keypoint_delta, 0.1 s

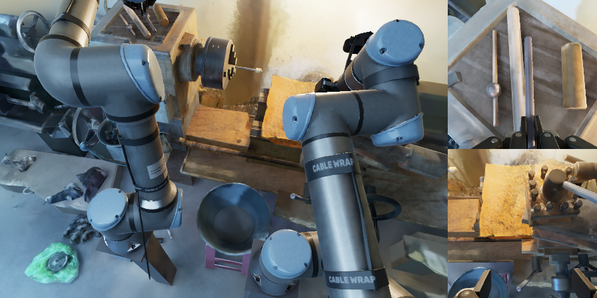R 312 539 526, 13 88 45, 97 -2 -24, 88. L -302 571 1016, -18 91 38, 90 0 44, 11. Camera 960, 0 83 56, 100 0 0

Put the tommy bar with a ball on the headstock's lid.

R500500500496500501504500499 L485528600476501490498500495
